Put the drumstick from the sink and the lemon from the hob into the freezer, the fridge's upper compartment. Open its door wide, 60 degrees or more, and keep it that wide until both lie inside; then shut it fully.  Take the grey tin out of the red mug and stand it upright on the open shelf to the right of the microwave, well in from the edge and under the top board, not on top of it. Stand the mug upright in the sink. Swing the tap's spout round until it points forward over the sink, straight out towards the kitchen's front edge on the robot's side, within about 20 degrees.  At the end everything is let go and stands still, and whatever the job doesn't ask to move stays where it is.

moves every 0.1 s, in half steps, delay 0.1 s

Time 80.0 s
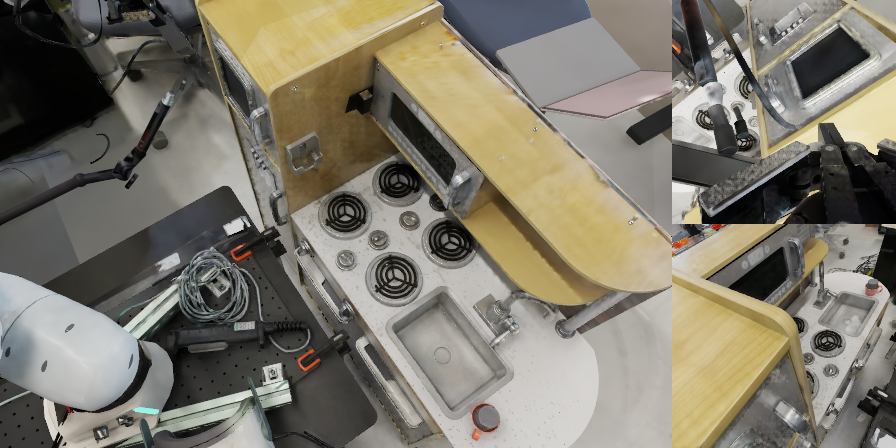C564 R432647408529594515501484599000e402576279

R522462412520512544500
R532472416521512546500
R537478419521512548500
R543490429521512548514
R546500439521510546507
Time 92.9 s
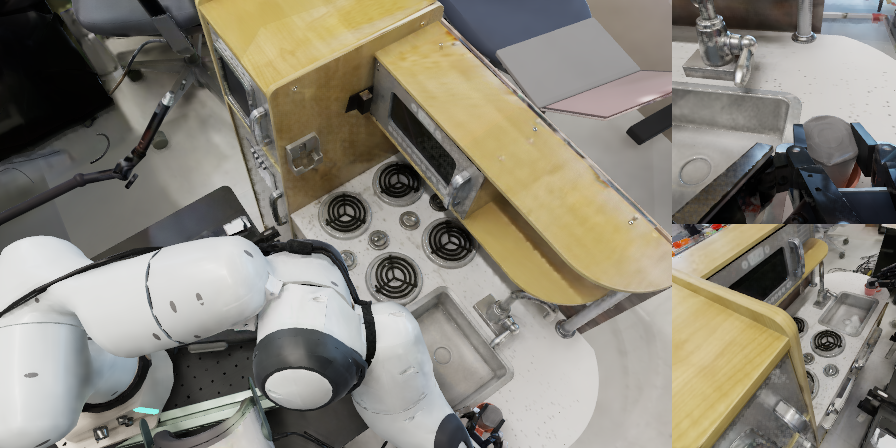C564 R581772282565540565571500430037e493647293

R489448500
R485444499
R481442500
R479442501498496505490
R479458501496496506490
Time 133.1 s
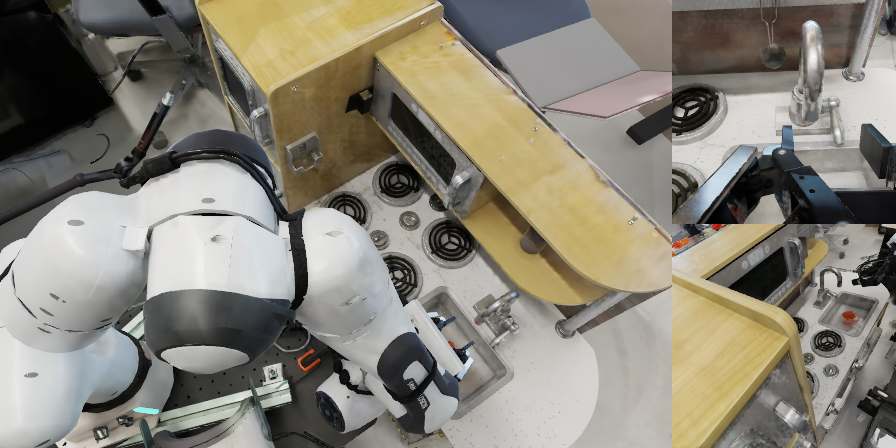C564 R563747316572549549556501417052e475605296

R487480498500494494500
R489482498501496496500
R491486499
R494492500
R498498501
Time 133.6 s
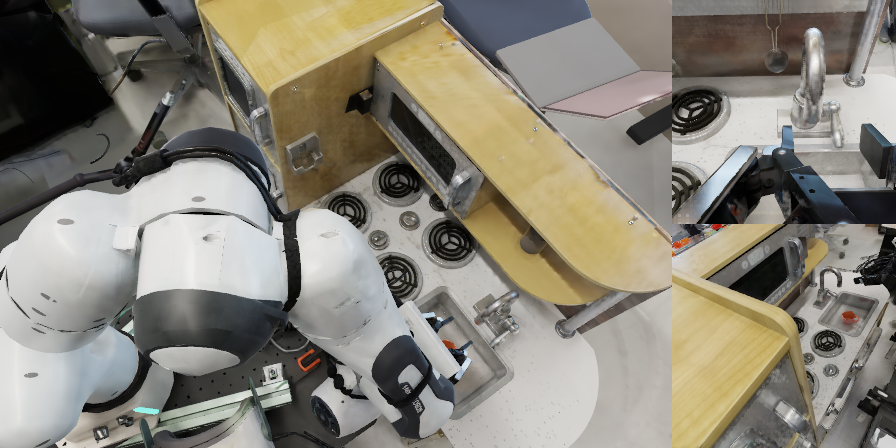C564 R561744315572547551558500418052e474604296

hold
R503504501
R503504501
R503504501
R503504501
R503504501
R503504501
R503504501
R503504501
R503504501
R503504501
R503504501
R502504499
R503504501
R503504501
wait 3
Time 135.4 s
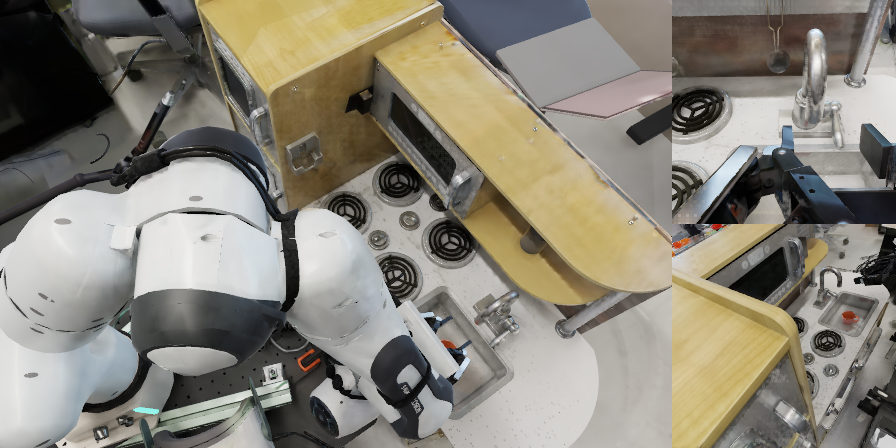C564 R561744315572547551558500418052e473603295

hold
hold
hold
hold
hold
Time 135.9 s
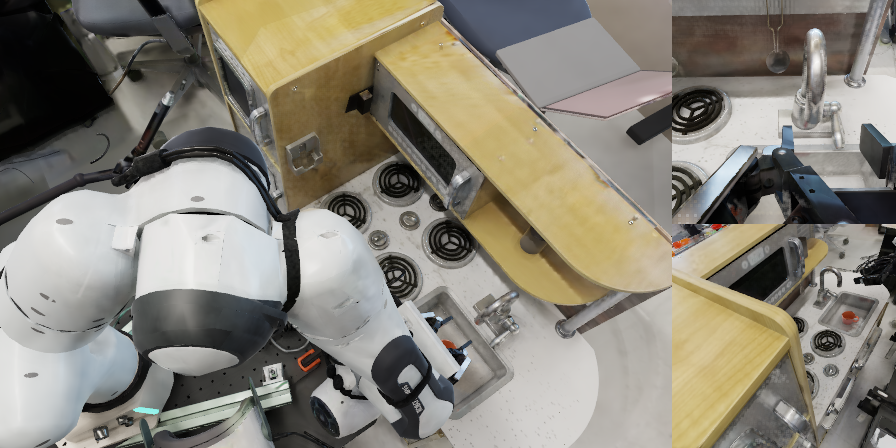C564 R561744315572547551558500418052e473603295

hold
hold
hold
hold
hold
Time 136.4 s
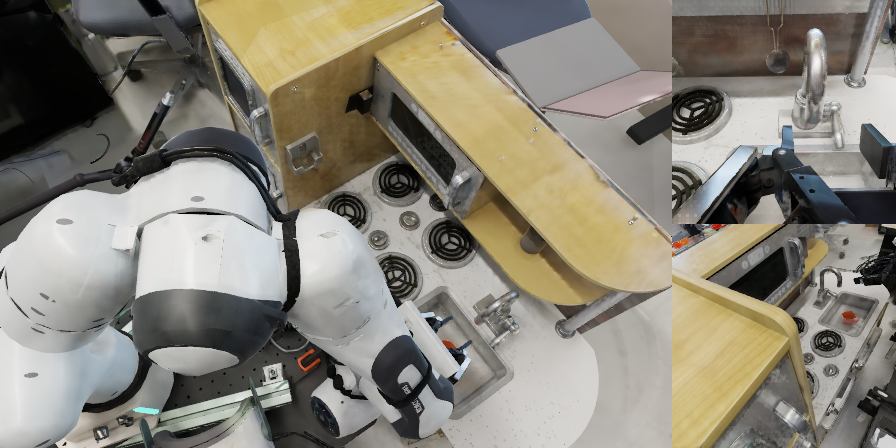C564 R561744315572547551558500419052e473603295

hold
hold
hold
hold
hold
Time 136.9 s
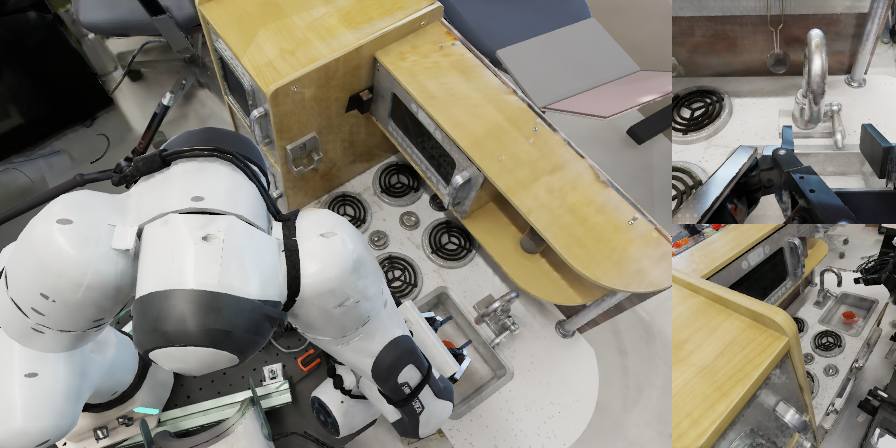C564 R561744316572547551558500419052e473603296

done
